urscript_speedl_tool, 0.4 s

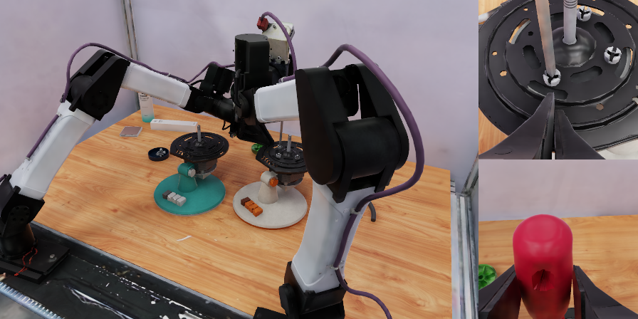R 106 282 790, 50 1 87, 87 0 -50, 28. L 73 433 805, 83 13 -54, -55 2 -84, 0. Camera 585, 0 52 85, 100 -1 0

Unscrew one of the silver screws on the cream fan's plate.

speedl(in_tool([-0.007, 0.003, 0.002, 0.71, -0.03, 0.00]), a=5) # right
rq_move(255) # right
speedl(in_tool([0.000, 0.000, 0.000, 0.00, 0.00, 0.00]), a=5) # left
rq_move(255) # left
